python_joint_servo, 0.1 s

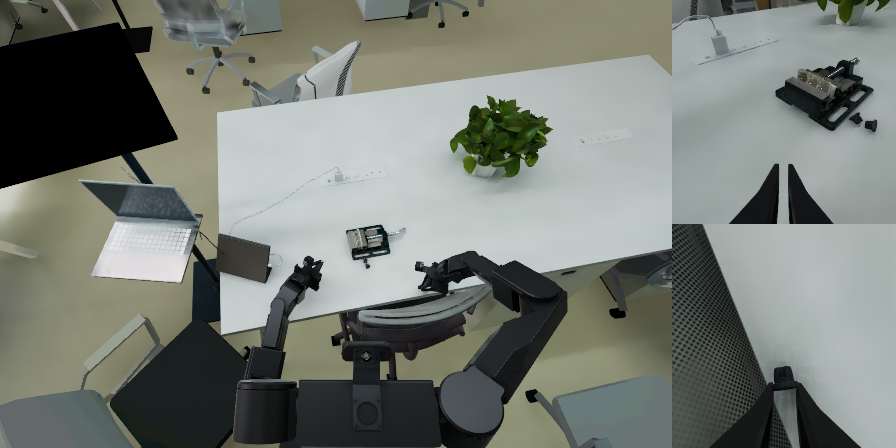R joints -74 45 111 -67 -60 48 19, 444 -252 32, -1 46 -89, 97 -21 -12, 16. L joints 13 -13 -9 86 18 -25 -25, 516 122 78, 80 -52 -30, -55 -84 0, 6. Camera -82 46 1257, 55 1 -84, 0 -100 -1
right.servo_j([-1.292, 0.789, 1.939, -1.171, -1.056, 0.830, 0.324])
right.gripper.move(0.016)
left.servo_j([0.219, -0.221, -0.164, 1.499, 0.306, -0.431, -0.431])
left.gripper.move(0.006)

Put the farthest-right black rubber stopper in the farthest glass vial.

right.servo_j([-1.339, 0.808, 1.928, -1.237, -0.968, 0.826, 0.301])
right.gripper.move(0.012)
left.gripper.move(0.007)
